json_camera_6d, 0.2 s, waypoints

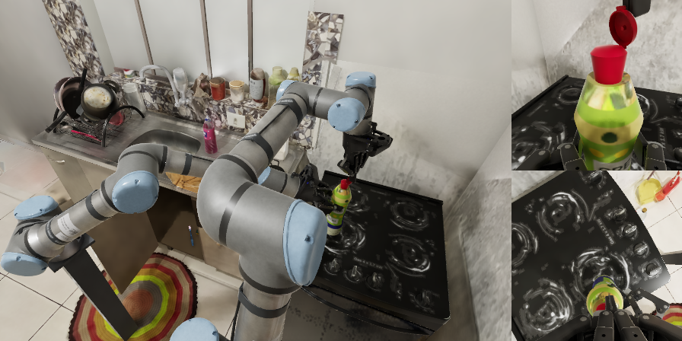R 305 25 925, 11 83 54, -80 40 -45, 0. L 289 109 1025, 93 31 22, -5 66 -75, 58. Camera 1628, 0 -75 -66
{"right": {"position": [0.305, 0.025, 0.925], "rotation": [0.590, 0.385, -0.710, -0.800, 0.399, -0.448], "gripper": 0.000}, "left": {"position": [0.289, 0.109, 1.025], "rotation": [0.374, -0.682, -0.629, -0.048, 0.663, -0.747], "gripper": 0.058}}

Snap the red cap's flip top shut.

{"right": {"position": [0.303, 0.023, 0.930], "rotation": [0.589, 0.385, -0.710, -0.801, 0.397, -0.449], "gripper": 0.000}, "left": {"position": [0.289, 0.109, 1.025], "rotation": [0.374, -0.682, -0.629, -0.047, 0.663, -0.747], "gripper": 0.018}}
